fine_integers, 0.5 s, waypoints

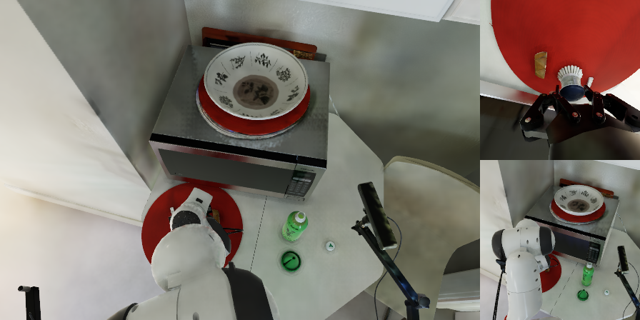R 597 112 67, 41 7 -91, -18 98 0, 59. Camera 252 -11 1028, 49 -7 -87, -13 -99 0
59748,11233,6699,-2463,26976,502,5875

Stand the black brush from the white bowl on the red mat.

59911,11225,6597,-2476,26958,511,1911
